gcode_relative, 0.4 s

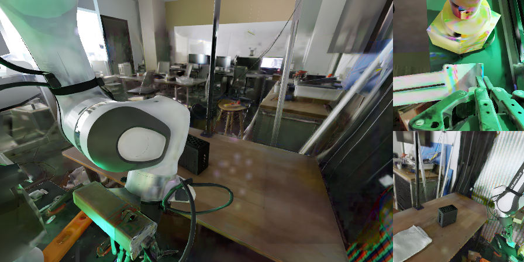R 124 -192 49, -51 2 -86, 5 100 0, 4. Camera 61 -374 435, 79 42 -45, 48 -88 3

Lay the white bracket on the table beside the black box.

G91 G1 X8.3 Y-0.5 Z10.1 A0.0 B0.0 C0.0 S0.3
